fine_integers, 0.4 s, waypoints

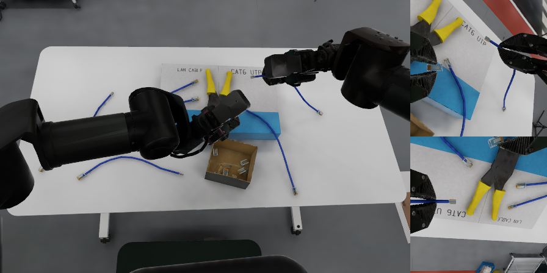R 626 -212 171, 42 34 -84, 86 14 48, 4. L 517 -115 130, 55 -51 -66, -79 -57 -23, 12. Camera 131 20 862, 40 -7 -92, -2 -100 6
62634,-21182,17094,18044,22740,8238,439,51717,-11458,13044,23421,-13611,12024,1172

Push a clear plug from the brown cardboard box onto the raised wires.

62634,-21182,17094,18031,22755,8258,0,62042,-11444,14219,18535,-18384,13500,0
